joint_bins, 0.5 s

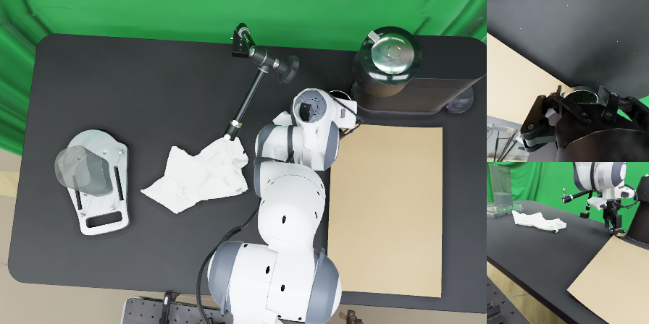R joints 2 46 -11 -100 -9 158 48, 707 -116 29, 20 -21 -96, 71 70 -1, 82. Camera 331 45 1426, 16 3 -99, 13 -99 -1

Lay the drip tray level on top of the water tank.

124 135 130 138 129 126 125 255
